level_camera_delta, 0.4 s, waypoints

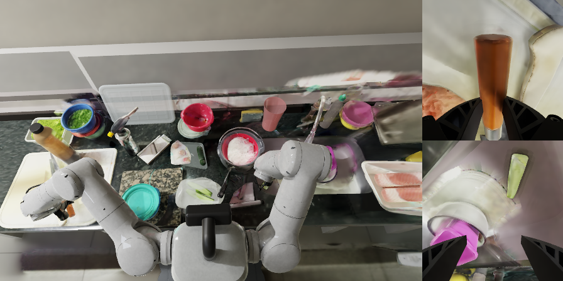R 338 1053 468, 44 84 31, -79 20 58, 63. L -697 1087 311, -19 94 28, -82 0 -57, 27. Camera 1136, 0 85 52, 100 0 0

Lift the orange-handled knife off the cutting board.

R500500500500500500501 L595453412531493483473
